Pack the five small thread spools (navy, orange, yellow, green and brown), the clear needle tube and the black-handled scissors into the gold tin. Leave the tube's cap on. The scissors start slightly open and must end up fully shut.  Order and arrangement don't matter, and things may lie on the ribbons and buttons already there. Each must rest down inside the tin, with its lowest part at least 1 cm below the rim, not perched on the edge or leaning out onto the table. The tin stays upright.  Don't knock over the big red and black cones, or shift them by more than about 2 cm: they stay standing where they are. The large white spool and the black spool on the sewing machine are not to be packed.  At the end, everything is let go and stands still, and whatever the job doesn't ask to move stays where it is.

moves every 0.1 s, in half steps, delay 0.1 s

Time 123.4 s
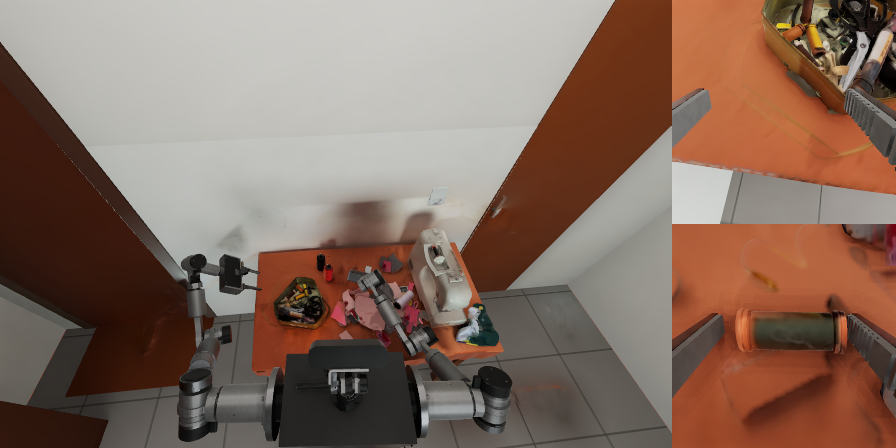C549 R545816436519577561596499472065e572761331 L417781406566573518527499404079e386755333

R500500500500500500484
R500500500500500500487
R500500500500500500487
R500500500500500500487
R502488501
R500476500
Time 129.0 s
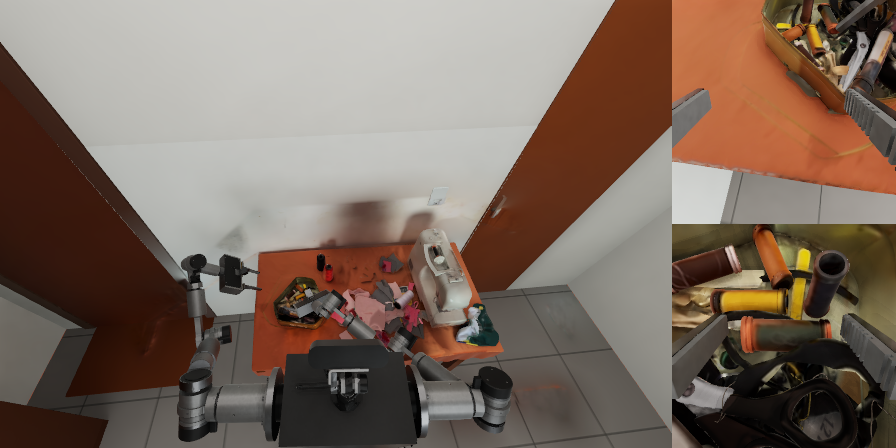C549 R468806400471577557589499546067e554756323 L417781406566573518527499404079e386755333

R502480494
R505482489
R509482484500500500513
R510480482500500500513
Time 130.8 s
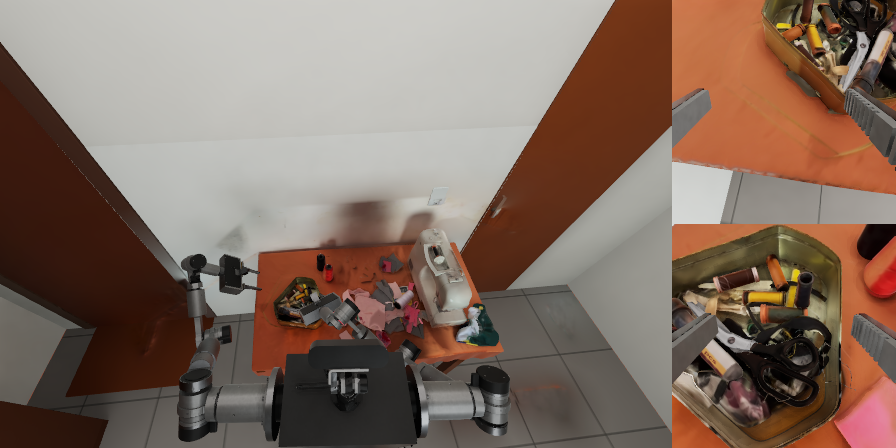C549 R477785387467572561588499548080e558765315 L417781406566573518527499404079e386755333

R524480483502502501500e504512481
R510492492e503506492
R503500499
hold
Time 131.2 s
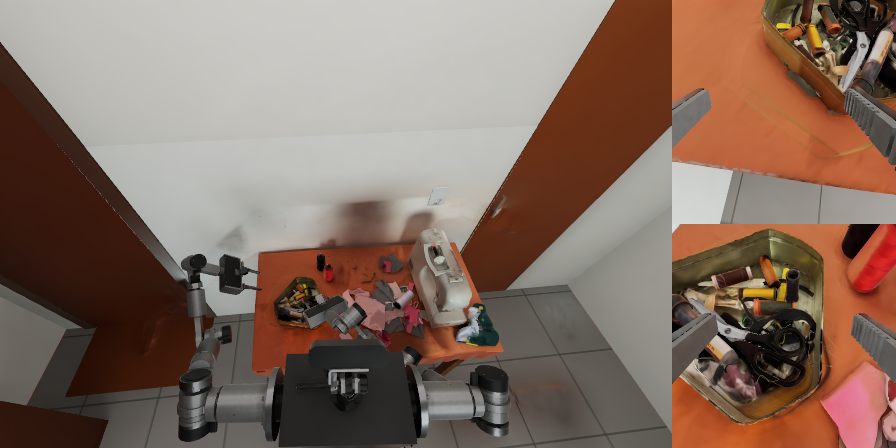C549 R481782384467571562588499547080e559767311 L417781406566573518527499404079e386755333

hold
hold
hold
hold
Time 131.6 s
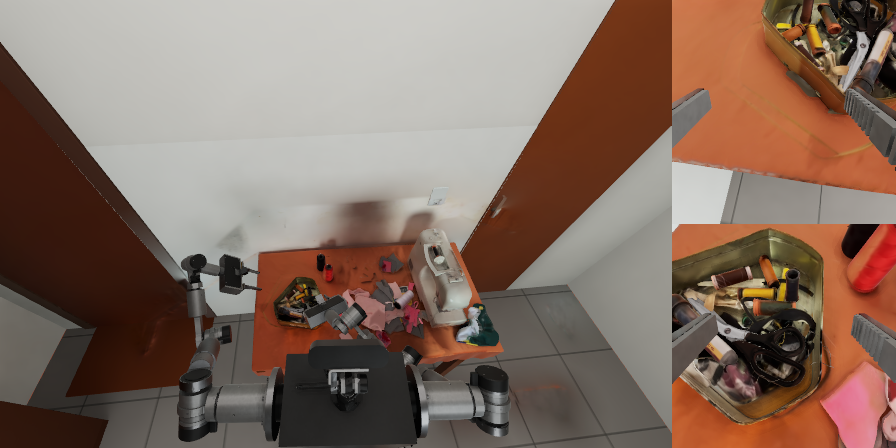C549 R481782384467571562588499547080e559767311 L417781406566573518527499404079e386755333

hold
hold
hold
hold
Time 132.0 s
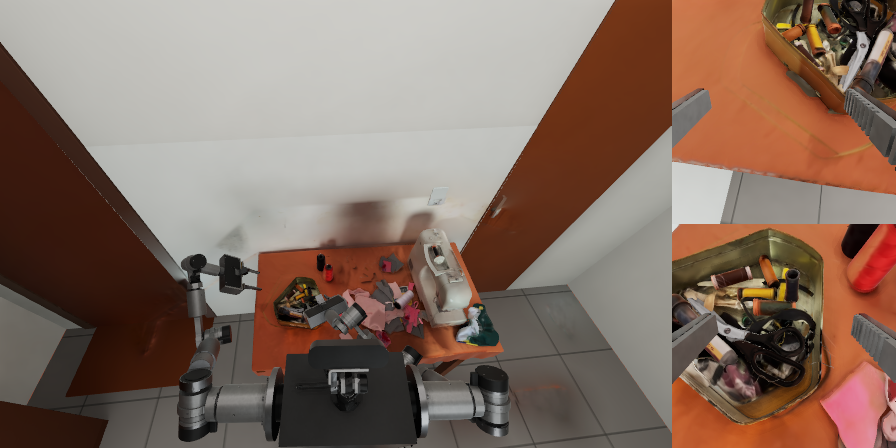C549 R481782384467571562588499547080e559767311 L417781406566573518527499404079e386755333

hold
hold
hold
hold
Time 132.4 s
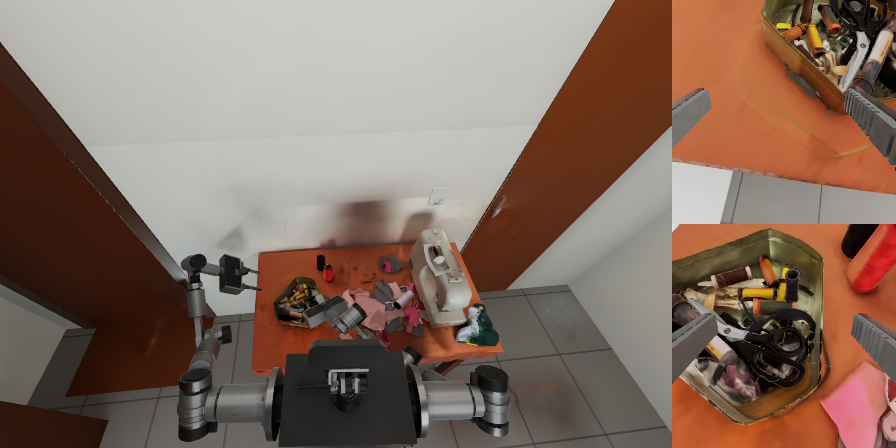C549 R481782384467571562588499547080e559767311 L417781406566573518527499404079e386755333

done
